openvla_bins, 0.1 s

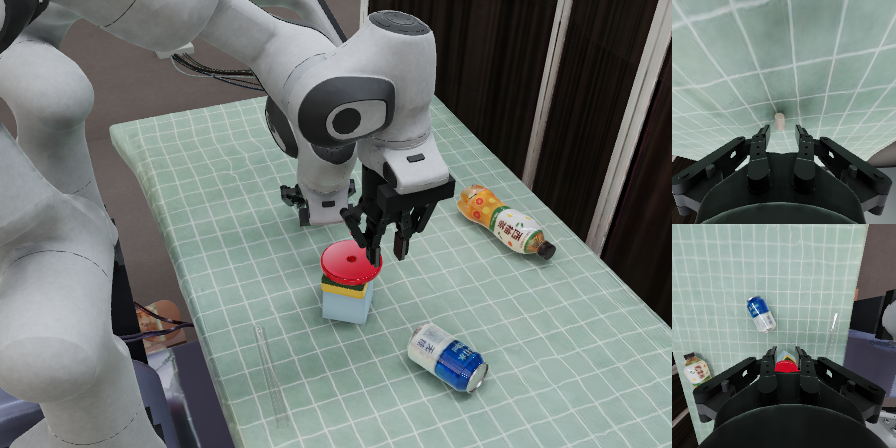R 70 35 1026, 0 78 63, -92 24 -30, 30. L -41 -42 1417, -11 25 96, -99 10 -14, 40. Camera 901, 0 -77 -63

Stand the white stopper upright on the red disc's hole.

128 128 128 128 128 128 89 128 128 128 128 128 128 120
